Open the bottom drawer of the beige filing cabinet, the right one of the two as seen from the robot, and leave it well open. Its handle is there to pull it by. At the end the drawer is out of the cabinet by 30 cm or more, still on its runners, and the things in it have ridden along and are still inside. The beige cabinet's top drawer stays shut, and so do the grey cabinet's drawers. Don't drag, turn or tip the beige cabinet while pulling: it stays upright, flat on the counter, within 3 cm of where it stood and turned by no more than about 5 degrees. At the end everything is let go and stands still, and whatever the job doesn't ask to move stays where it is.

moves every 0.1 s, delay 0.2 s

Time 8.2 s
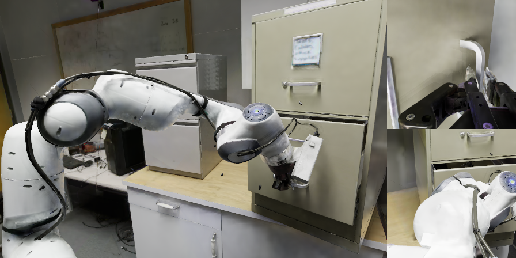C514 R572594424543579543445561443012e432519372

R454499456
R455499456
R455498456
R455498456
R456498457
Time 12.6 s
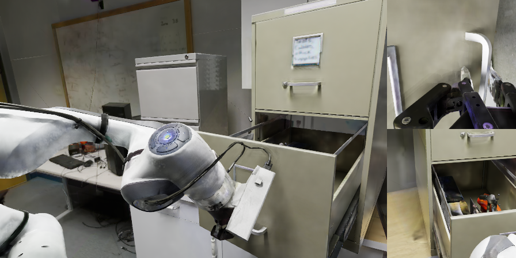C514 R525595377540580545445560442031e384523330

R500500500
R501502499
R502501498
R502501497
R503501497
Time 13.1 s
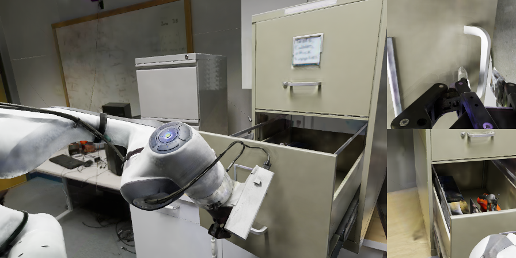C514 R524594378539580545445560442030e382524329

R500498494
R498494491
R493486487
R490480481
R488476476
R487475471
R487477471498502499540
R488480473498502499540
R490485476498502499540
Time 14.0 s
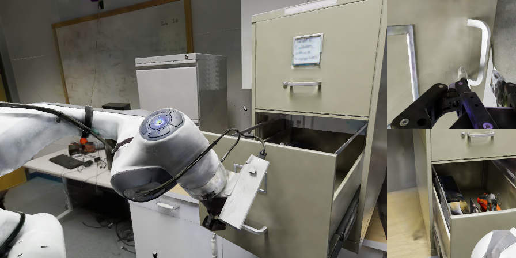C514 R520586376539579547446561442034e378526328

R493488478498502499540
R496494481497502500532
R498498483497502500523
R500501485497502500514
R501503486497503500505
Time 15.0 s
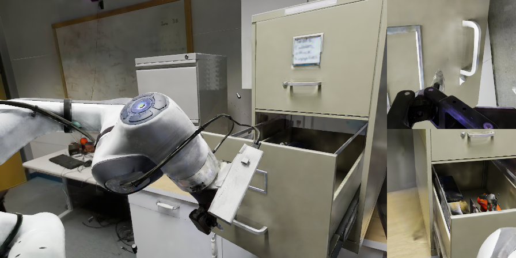C514 R517580370540579546445561442084e372529328

R500503499
R500503501
R500502501
hold
hold
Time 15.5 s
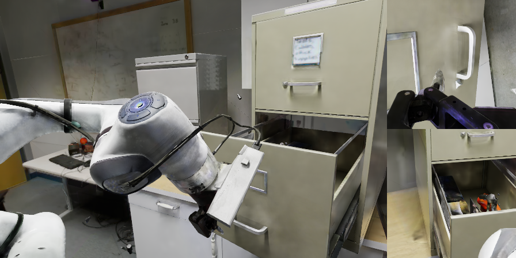C514 R517581369540580544445560442084e372528329

hold
hold
hold
hold
hold
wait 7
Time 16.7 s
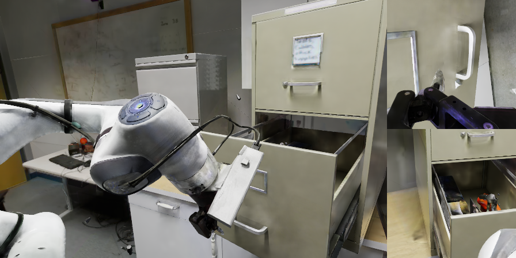C514 R517581369540580544446560441084e372528329

done
